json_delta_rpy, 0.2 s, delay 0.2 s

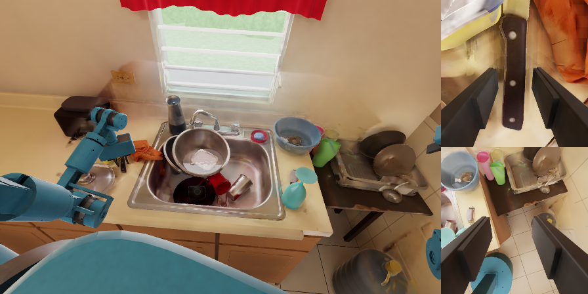R 626 -378 391, 51 5 -86, 0 -100 -6, 40. L 485 659 22, 10 11 -99, 73 -69 0, 34. Base. Head 22 45. Camera 57 24 765, 67 25 -70, 37 -93 3

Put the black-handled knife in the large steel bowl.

{"right": {"grip": 0.54}, "left": {"grip": 0.00}}
